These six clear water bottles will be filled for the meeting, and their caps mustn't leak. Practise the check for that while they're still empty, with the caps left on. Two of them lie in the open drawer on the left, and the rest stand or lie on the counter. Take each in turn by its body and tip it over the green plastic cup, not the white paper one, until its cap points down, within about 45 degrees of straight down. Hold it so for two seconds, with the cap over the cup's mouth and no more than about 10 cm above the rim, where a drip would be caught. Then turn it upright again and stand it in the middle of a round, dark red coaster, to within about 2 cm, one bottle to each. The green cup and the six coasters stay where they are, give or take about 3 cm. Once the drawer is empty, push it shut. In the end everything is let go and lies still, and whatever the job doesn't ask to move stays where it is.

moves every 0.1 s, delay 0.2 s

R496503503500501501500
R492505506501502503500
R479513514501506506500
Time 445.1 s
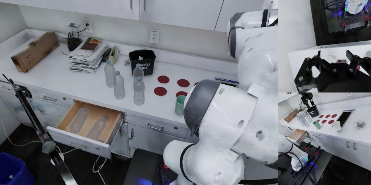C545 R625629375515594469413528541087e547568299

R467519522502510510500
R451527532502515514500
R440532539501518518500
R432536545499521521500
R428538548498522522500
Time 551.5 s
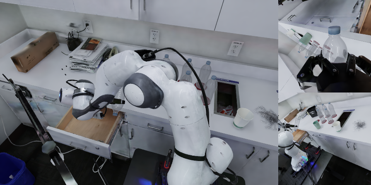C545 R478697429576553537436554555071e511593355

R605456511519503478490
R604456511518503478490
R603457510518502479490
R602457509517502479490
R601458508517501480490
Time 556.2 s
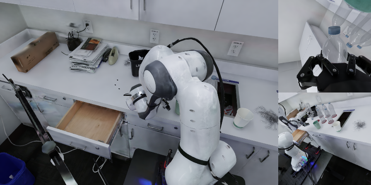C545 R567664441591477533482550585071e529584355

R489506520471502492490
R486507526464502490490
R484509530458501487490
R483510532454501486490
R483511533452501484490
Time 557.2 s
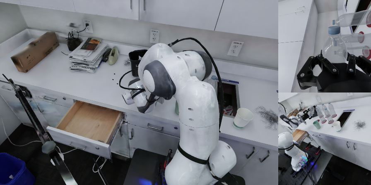C545 R558669458589488545510599508071e529585357

R482513532451497482490
R482513531452496482490
R482514530452495482490
R483516529452494482490
R484518528453493482490
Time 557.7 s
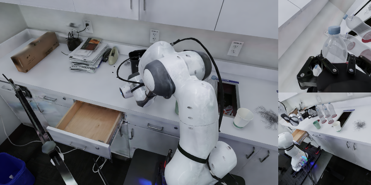C545 R553672469586499550531580448071e530586359

R484521526453493482490
R486523522457493483490
R487525519461494484490
R490531513472496489490
R491536509481497494490
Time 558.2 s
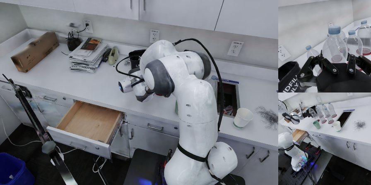C545 R549677478583510555551528418071e530589362

R493536505490499498490
R494533503495500501490
R495526502
R495521502
R495514501
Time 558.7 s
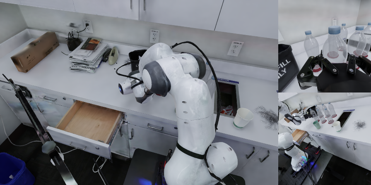C545 R547688481582514555555507417071e529593367

R495509501
R496506500
R496505500
R496505499
R496505499
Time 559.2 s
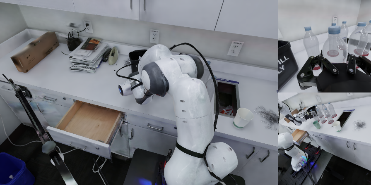C545 R547691481582514555555506417071e528596369

R497505499
R498504499
R499503499
hold
hold
hold
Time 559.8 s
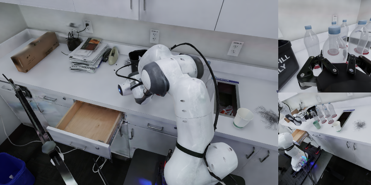C545 R546692481582516555555507416071e528596369

hold
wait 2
R499500500500500499516
R498500499500500499516
R498500499500500499516
R499500499500500499511
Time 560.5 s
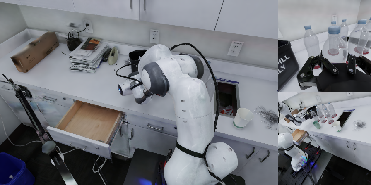C545 R546692481582516555554507416073e528596369

R496498497
R492497494
R479497485
R468497476
R453502463500499499500
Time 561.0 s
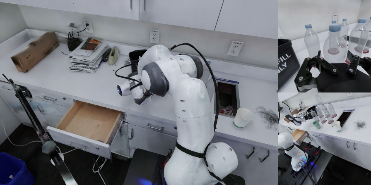C545 R544693481582517555555507417087e527596369

R443507453
R439513440500497499500
R440517432501497499500
R444518426501496500460
R448517424501495501460
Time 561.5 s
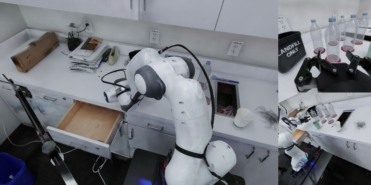C545 R523697467580519556556508418087e521596366

R451516423502494501460
R453515423502493502460
R455515422502492502460
R456515422502491503460
R457515423502490503460
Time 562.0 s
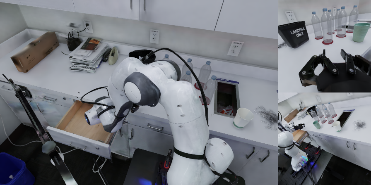C545 R498707439575523562562511422053e511596359

R458514425501489504460
R458515425501488505470
R458515425501487506479
R458516426501486506488
R458518427501486507500
